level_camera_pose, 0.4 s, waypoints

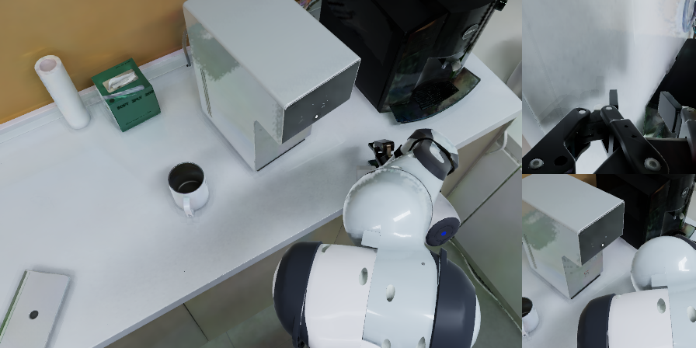R 275 976 579, -17 56 81, -11 -83 55, 41. Camera 1019, 0 88 47, 100 0 0
R569744395483556581489417555041

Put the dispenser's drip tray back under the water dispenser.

R530739371463553577477415547041
